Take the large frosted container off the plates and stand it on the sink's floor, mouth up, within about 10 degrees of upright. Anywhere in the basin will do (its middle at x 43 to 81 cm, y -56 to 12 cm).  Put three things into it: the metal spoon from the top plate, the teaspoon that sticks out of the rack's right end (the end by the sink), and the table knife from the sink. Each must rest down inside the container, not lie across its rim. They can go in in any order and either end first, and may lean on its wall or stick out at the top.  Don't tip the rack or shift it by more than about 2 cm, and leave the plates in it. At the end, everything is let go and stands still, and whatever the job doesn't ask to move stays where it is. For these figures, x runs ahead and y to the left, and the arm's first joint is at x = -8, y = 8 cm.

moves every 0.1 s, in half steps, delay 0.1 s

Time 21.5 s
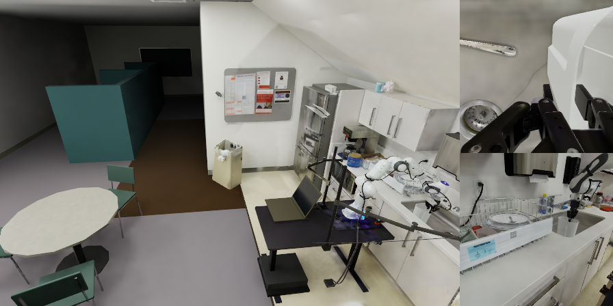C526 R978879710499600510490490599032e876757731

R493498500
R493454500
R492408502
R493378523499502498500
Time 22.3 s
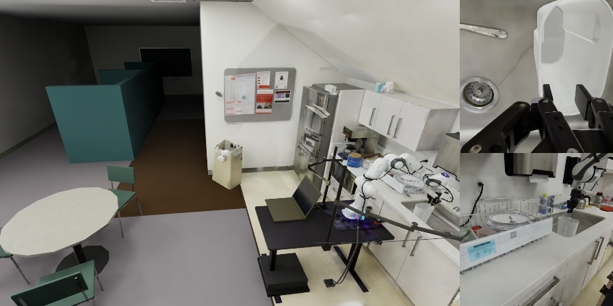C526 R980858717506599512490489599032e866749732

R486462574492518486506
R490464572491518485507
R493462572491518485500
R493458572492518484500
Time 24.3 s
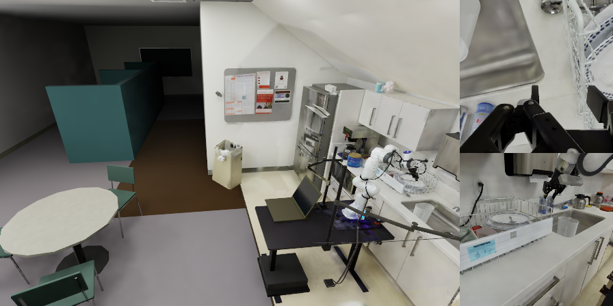C526 R978828781550587496519494598057e842738741

R530492587497516483500
R535504589498516485500
R538514589496516486500
R539524587495516489500
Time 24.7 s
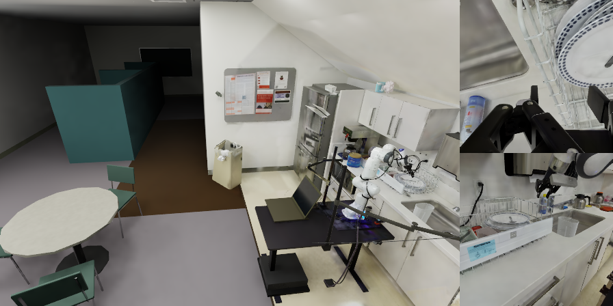C526 R978827795556583494522492597057e844739744

R542530584494514490500
R543536582494514490500
R543542579494514490500
R544548576495512491500
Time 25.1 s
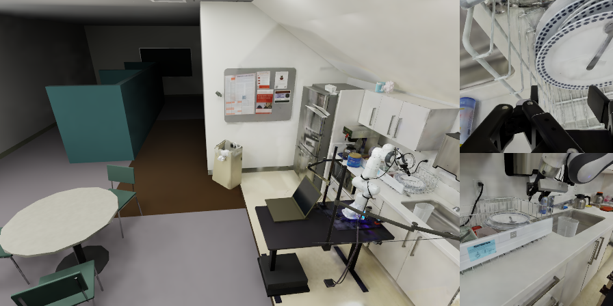C526 R980831808559580492525491596057e850742750

R546554575495512491500
R546554575495510491500
R546556575495510491500
R545554571495510491500
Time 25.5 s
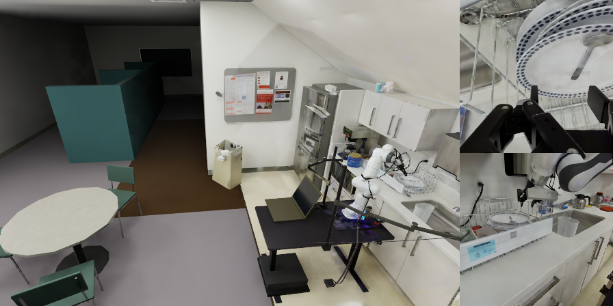C526 R982839819560579491526491596057e856747757

R543548563495510491500
R541540552495510491500
R538526535496510493500
R534520529496508493500
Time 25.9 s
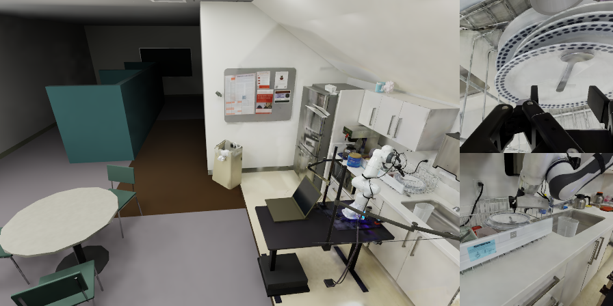C526 R984846827561579490527491596057e860752763

R532516522496508493500
R529516520496508493500
R526518519494508494500
R526518519494508494500
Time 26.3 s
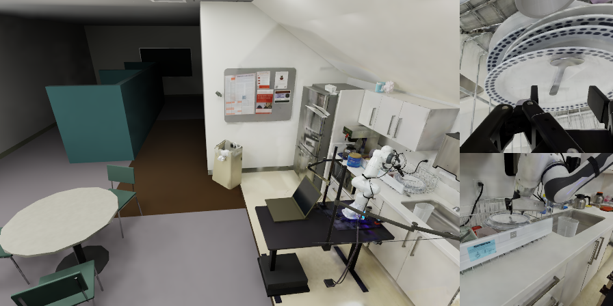C526 R985847830561579490527491596057e862755766

R523518519494508494500
R525516518496508493500
R524516516496508493500
R523512512496508493500
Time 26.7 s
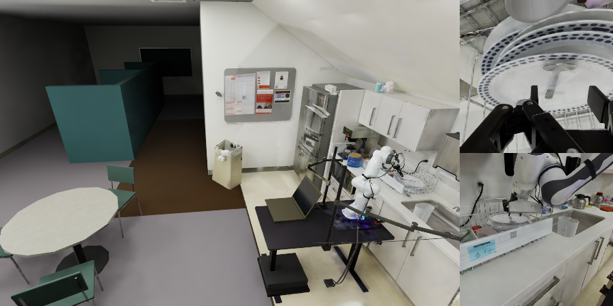C526 R986849833561578490528491596057e863756767

R522510505496508493500
R520506502496508493500
R519504500494508494500
R519504500494508494500
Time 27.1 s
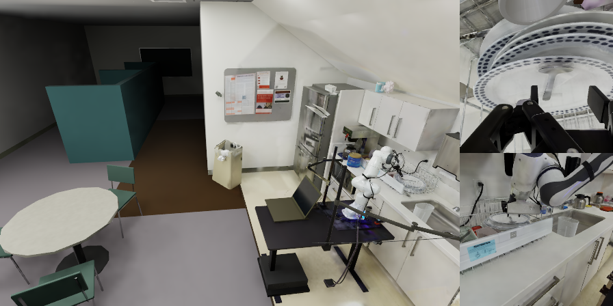C526 R986850834561578489528491596057e864757768

R519504500494506494500
R515506502497506495500
R513506502
R507504500
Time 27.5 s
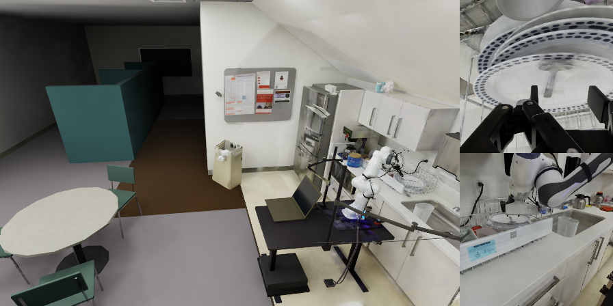C526 R988850834563577486531492595057e865759770

R504500500
hold
R498496497
R498498497
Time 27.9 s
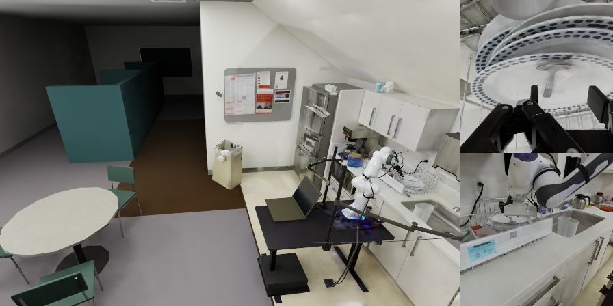C526 R989851834563576486531492595057e865760770

R495498496
R496498498
R496498498
R496500498
R496500498
R496500498
R496500498
R496500498
R496500498
R496500498
R495500499
R496498498
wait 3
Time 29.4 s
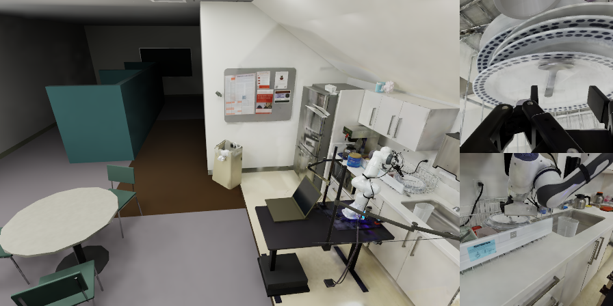C526 R989850834563576485531492595057e865759770

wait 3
R513516499
R521528496
R529536494500498500500
R528534499
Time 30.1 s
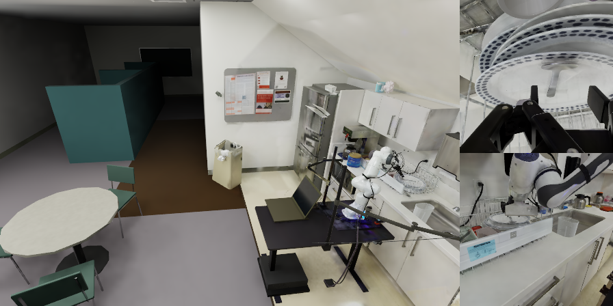C526 R989852832563576485532493595057e865760770

R525534503
R526532508
R524530509
R525528510
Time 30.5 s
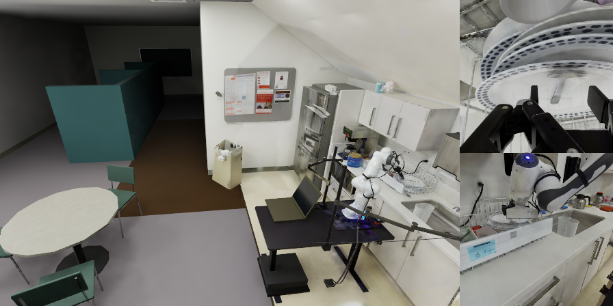C526 R990856831562577485531494595057e867761771

R527526509
R528526511
R530526510
R528520511
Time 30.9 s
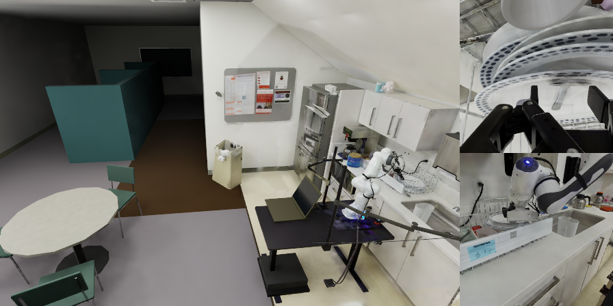C526 R990859831562577485531494595057e868762771

R526514512
R524510513
R524508513
R524508513
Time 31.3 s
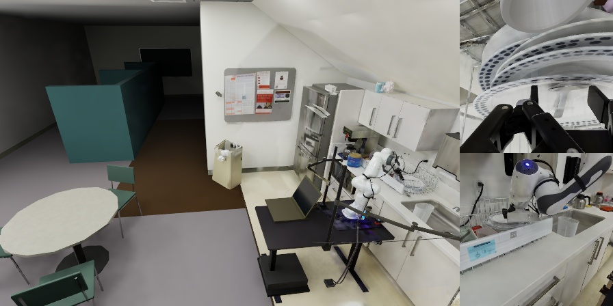C526 R991859831562577485531494595057e868763772

R521508511
R514508508502498499460
R507504508503498501460
R500500504503500501460
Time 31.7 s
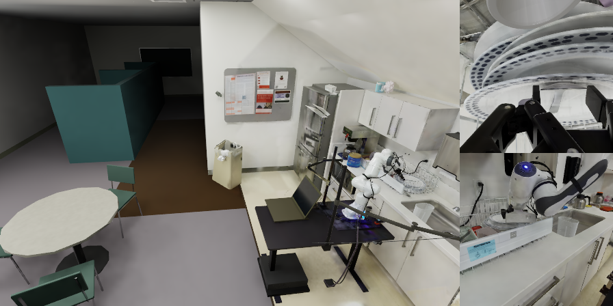C526 R994861832563576486530493595046e870765772

R497498502501500502460
R494498501500500500460
R495498499500500500460
R495498499
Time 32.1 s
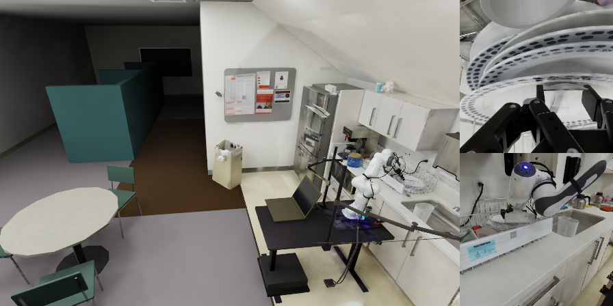C526 R994861833563576487530492595046e870765772

R495498496
R495498496
R495498496
R495498496
R495498496
R495498496
R495498496
R495498496
R496498498
R496498498
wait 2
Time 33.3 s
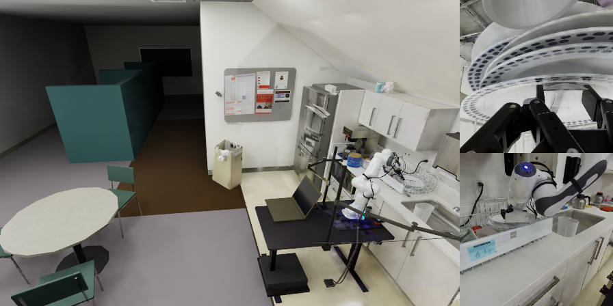C526 R994861832563576486530492595046e870765772

hold
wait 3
R497454495
R493406488
R486364478
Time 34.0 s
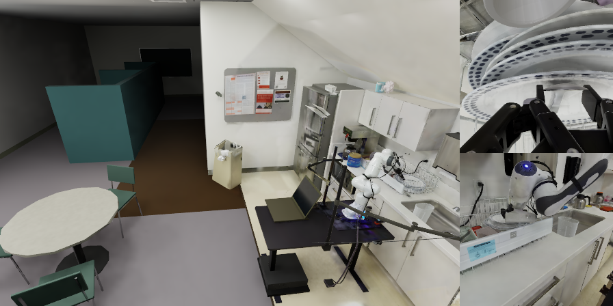C526 R994858832564576487530491595046e869764771

R479342466
R468350447499504510490
R463366431504506514490
R461402421506508517490
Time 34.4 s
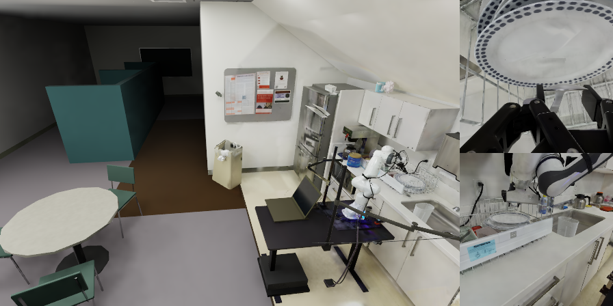C526 R993835829565575487532489594046e863755765

R462432415508508516490
R463456412509510518490
R463470412509510518490
R462478411511512519490
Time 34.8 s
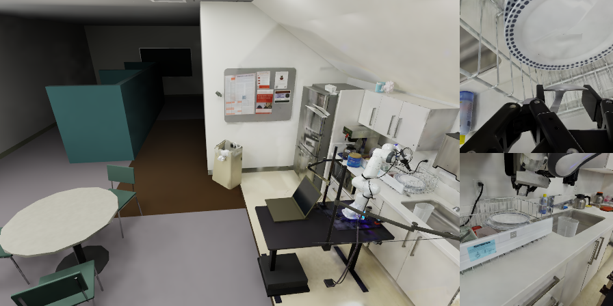C526 R990822815560579487539485591046e855747756

R462482411511512519490
R461486409513512518490
R461488409514514519490
R463490408516514518490
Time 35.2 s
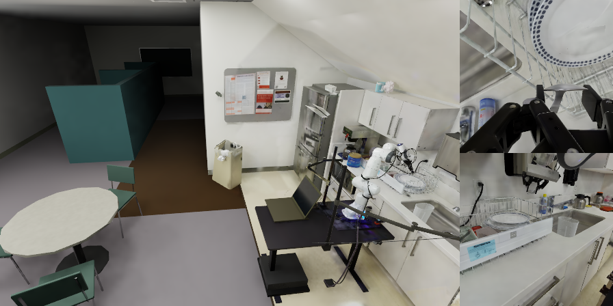C526 R986819801554583488548482586046e850743750

R464492407517516520490
R469494407517516520490
R471498406520518521490
R474500408522518521490
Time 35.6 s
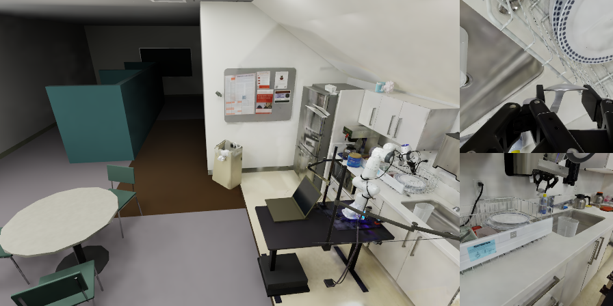C526 R982818787546588490558478578046e845740744

R475504410522520521490
R478506410525522522490
R480508414526522524490
R483512414529524525490
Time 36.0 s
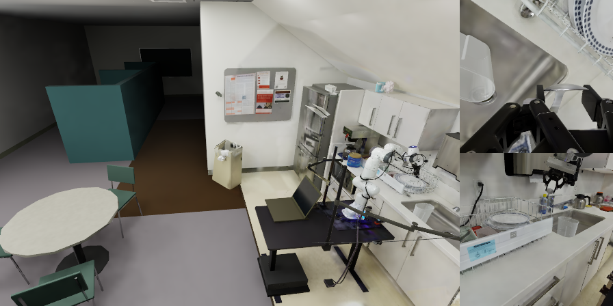C526 R979819772536593495571476566046e843738740

R487514417531526523490
R491518419531528523490
R492522421533528524490
R495524423534528526490
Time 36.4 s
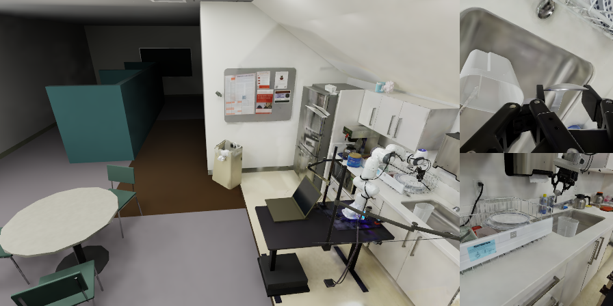C526 R976822758525597504584476549046e843738737

R499526426534528526490
R506528426534530526490
R514526426535530523490
R521516454527518517490
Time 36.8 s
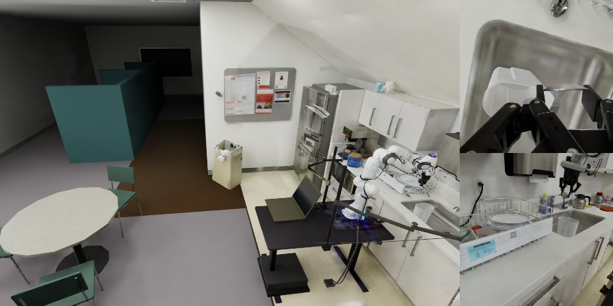C526 R972827744515597517594481529046e845739734

R524516459523516514490
R525516468522514513490
R526516470522514513490
R526510477517508508490
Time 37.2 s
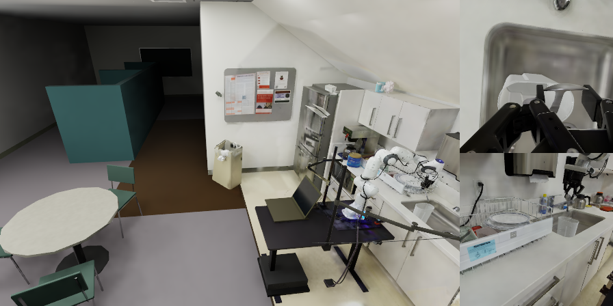C526 R972831738511597524597485518046e848740733

R528510481513504506490
R529510490512502504490
R528510492511500503490
R528510492511498503490
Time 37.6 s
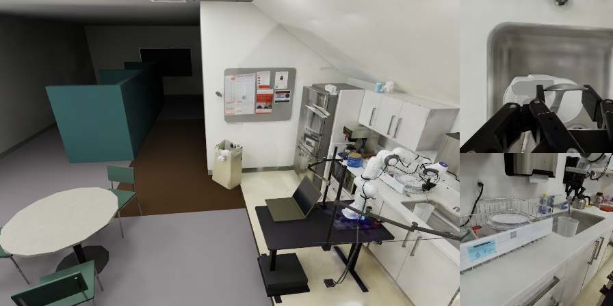C526 R972833733508596528599488511046e851741732

R527508491508498502490
R525508492508498502490
R526506493510498501490
R526506493510498501490
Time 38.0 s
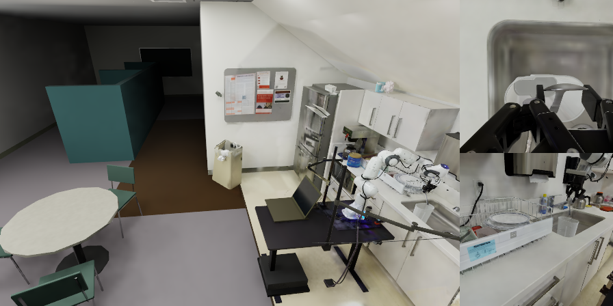C526 R972836731507595529599490509046e853742732

R527502498509498499490
R526498501507496500490
R525494503506494499490
R525492506506494499490
